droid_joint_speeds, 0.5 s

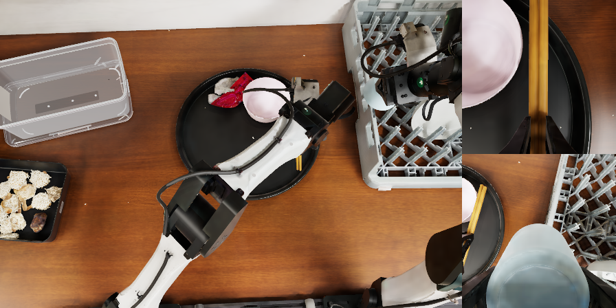R joints -10 99 99 -63 -11 -19, 418 -298 240, 47 10 -88, 19 -98 -1, 64. L joints -48 139 120 -46 -20 -40, 424 -134 74, 51 -7 -86, -8 -100 3, 13. Camera 28 47 893, 37 -2 -93, -5 -100 0

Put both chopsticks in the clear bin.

[0.00, 0.00, 0.00, 0.00, 0.00, 0.00, 0.37, 0.00, 0.00, 0.00, 0.00, 0.00, 0.01, 0.91]
